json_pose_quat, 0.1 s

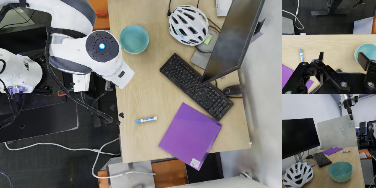R 414 -134 394, -12 10 -99, 10 99 9, 77. Camera 501 -348 1136, 3 15 -99, 98 -20 0
{"arm": {"position": [0.414, -0.134, 0.394], "rotation": [0.064, -0.045, -0.996, -0.050], "gripper": 0.077}}

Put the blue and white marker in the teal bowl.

{"arm": {"position": [0.453, -0.192, 0.346], "rotation": [0.052, -0.032, -0.998, -0.032], "gripper": 0.073}}
